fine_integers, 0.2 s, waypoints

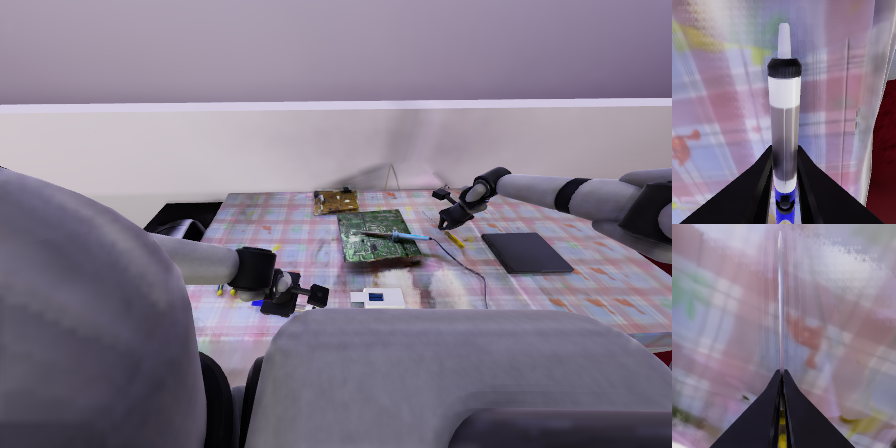R 541 -329 35, 23 12 -97, 43 -90 -1, 3. L 250 187 36, 0 -1 -100, -99 13 0, 18. Base. Camera 60 60 547, 69 1 -72, 1 -100 0
54126,-32935,3466,-29720,-6635,-3909,254,25016,18729,3564,20741,-23521,79,1843,0,0,0

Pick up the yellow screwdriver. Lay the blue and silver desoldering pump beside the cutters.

54291,-33064,6521,-29792,-6629,-3969,0,25435,19157,5131,21701,-22524,64,288,-2,0,-2
